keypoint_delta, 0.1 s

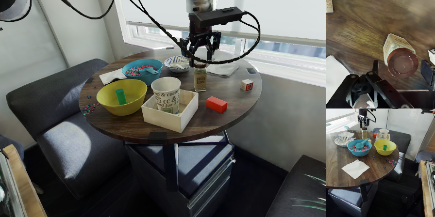R 104 279 633, 0 100 0, -94 0 -34, 67. Camera 383, -7 59 80, 99 11 0

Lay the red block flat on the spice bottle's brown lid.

R500500500502500500494499498
